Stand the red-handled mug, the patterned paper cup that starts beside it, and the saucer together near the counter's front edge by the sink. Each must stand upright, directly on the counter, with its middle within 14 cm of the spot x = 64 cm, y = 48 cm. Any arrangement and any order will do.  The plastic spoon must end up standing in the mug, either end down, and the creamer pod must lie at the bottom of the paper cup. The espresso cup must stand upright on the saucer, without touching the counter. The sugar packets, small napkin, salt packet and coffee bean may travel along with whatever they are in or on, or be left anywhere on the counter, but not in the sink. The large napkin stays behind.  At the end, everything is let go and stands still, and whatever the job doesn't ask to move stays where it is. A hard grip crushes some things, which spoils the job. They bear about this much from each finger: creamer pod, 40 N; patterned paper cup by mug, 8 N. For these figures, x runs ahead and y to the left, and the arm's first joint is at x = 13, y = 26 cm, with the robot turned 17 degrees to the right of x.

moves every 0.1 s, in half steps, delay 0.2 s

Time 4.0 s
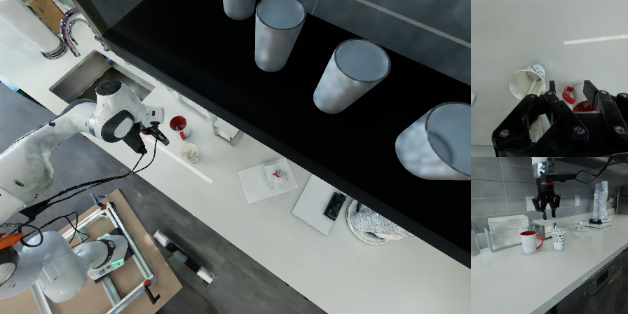C573 R417697331509599493423511563047e358604231

R494506579493496498494
R497506580494496500494
R497504582492494500495
R498504576494496500500
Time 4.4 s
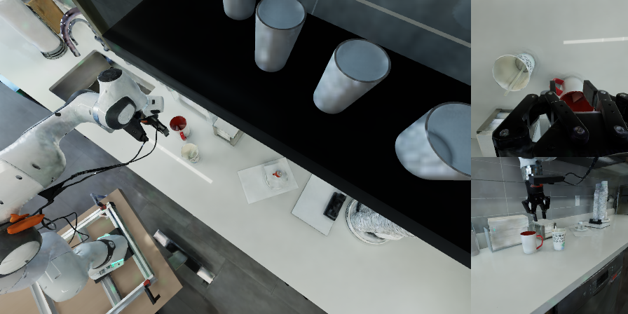C573 R416698342510599492421513560043e363609239

R500504569494498500500
R501502558493498498500
R502498549493500498500
R502496541
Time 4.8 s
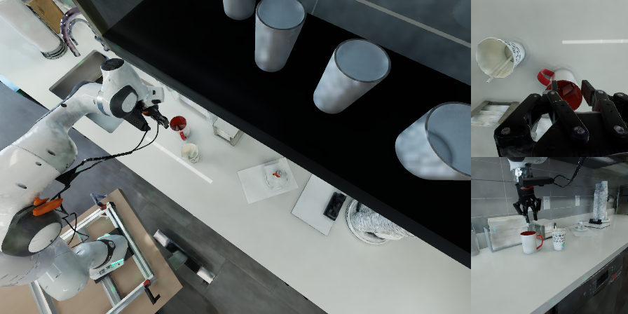C573 R414700352510599491418513556041e366614247

R502496535496500499500
R502496529
R501496525
R501496523
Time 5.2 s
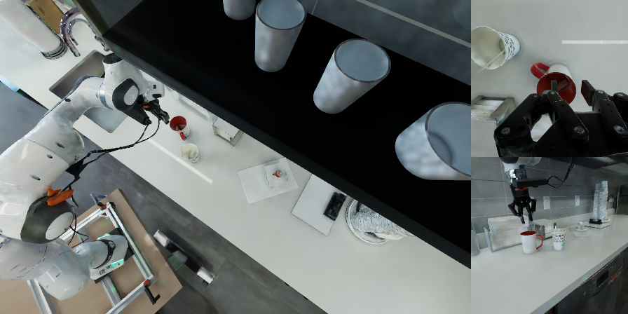C573 R414700358510599490417514555041e368617252

R501496523495500497500
R501496518
R502496512
R502494508
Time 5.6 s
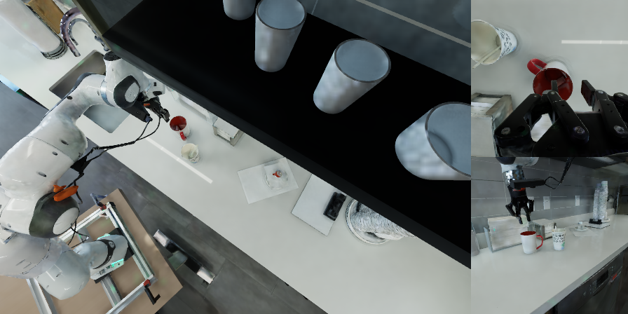C573 R413701360510599490417514554041e369620254

R503494503
R504492501
R502492501
R502494501
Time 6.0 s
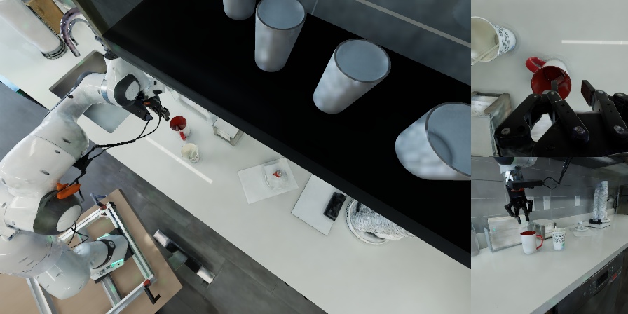C573 R413701362510599489417514554041e370621255

R501498502
hold
hold
hold
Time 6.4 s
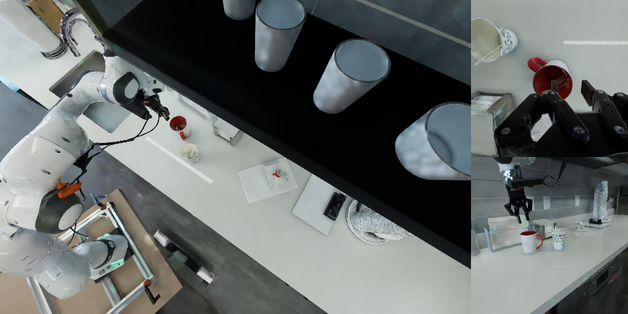C573 R414700362511599488417516554041e370621256

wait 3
R502516508502500501500
R505534517505500503500
R509560529510500505500
R514578540512500507500
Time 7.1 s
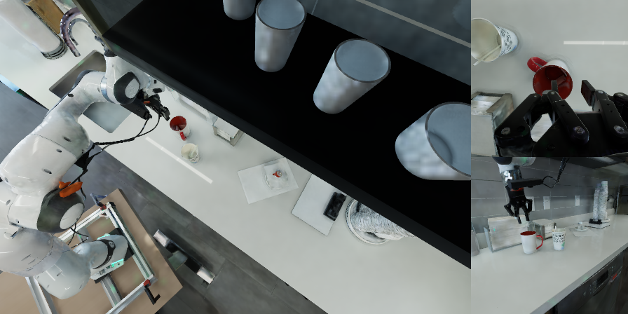C573 R414701362511599488418516554041e370622257

R515584542515500508500
R513562530512500507500
R511552522510500505500
R506542515510500505500
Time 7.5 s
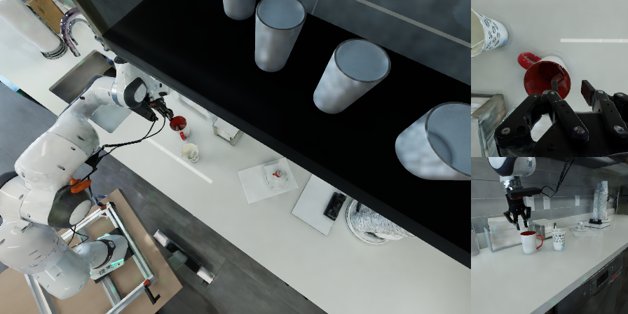C573 R415711366509599491417513554041e372625259

R504538513509500503500
R503536510507500504500
R502530506507500504500
R502526501507500504500
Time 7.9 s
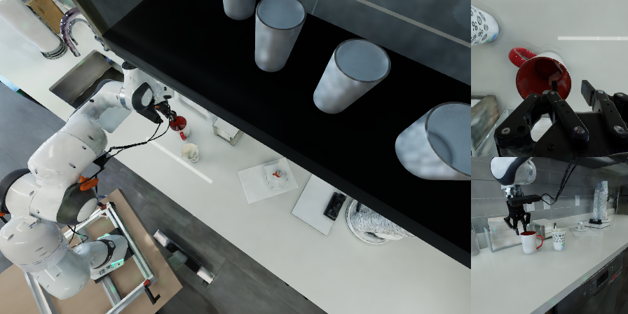C573 R416717369508599493417511555041e374628261

R502524499507500502500
R501524498505502503500
R501524498
R503524497
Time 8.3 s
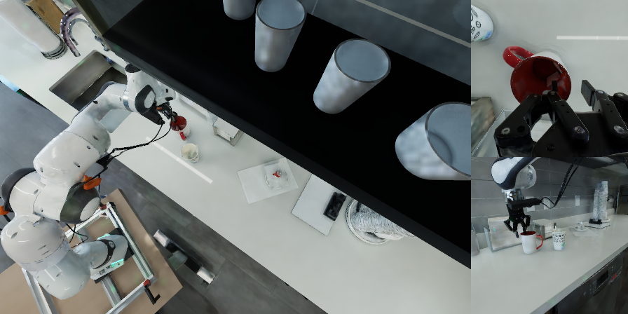C573 R416720369507600493417510554041e375629262

R504522499507500502500
R504516499506500500500
R503510497
R503506497
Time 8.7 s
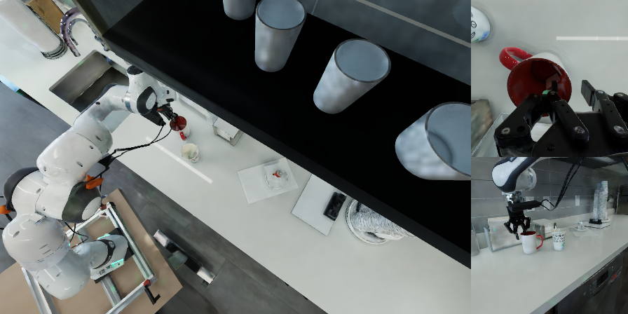C573 R416723369507600493417509555041e375630262

R503506497
R503506497
R502504493
R500500492
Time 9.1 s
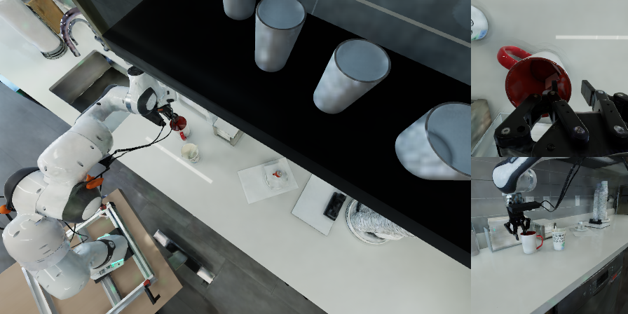C573 R416724370507600494417509555041e375630262

R498494492
R496492493
R496492495
R497496497
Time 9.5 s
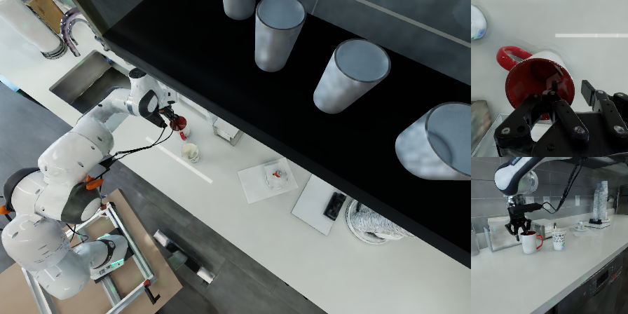C573 R416725369507600496417508555041e375629262

hold
hold
R502504501
R503502503
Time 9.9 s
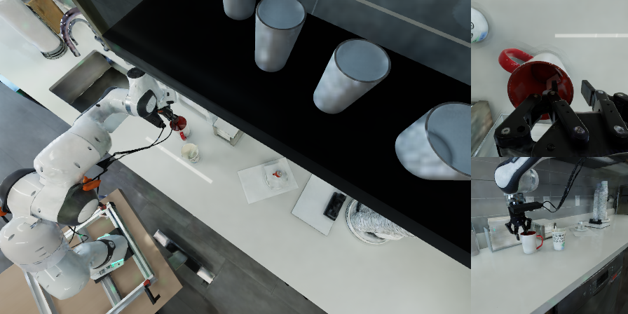C573 R416724369507600496417508555041e375628261

R501502504
R501500504
R501500504
R501500504
R501500504
R501500504
R501500504
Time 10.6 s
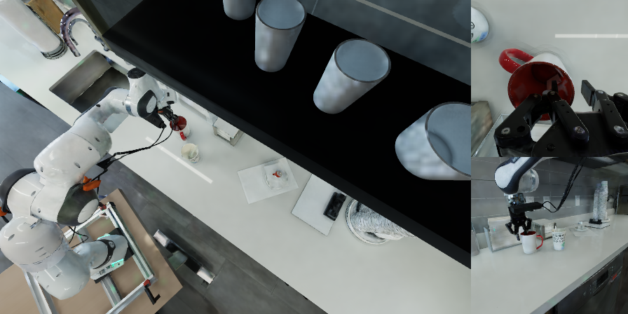C573 R416724368507600496417508555041e375628261

R501500504
R501500504
R501500504
R501502504501500502460
R501502504501500502460
R501502502500500500462
R501502502498500501472
R499502502498500501482
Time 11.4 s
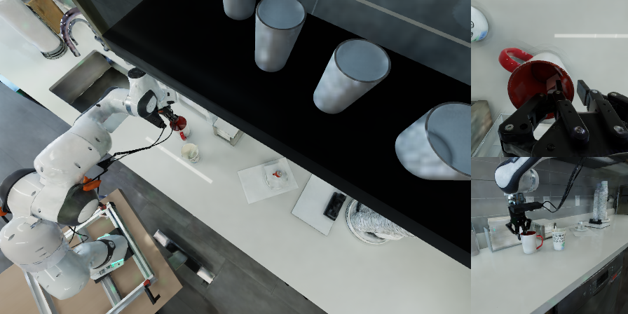C573 R416724369507600496417508555024e375628261

R498502501498500501491
R498502499498500501495
R498502499498500501495
R498502499498500501495
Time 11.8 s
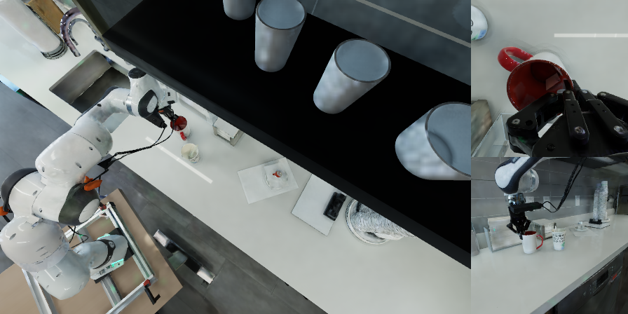C573 R416724369506600496417507555006e375629261

hold
R498502499
R497502497
R497502497
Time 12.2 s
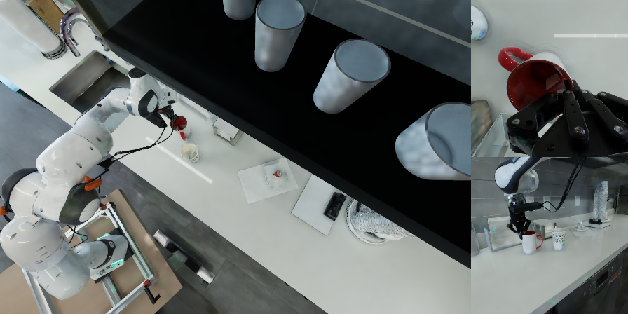C573 R417724369506600496417507555006e375629261

R497488497
R497474497
R487450498
R477428501
R451428502
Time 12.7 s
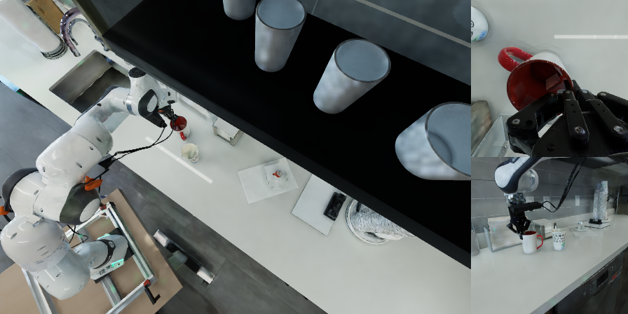C573 R416724369506600495417508555006e375629261

R429436498
R416448492
R408462486503504495495
R404468479501506496495
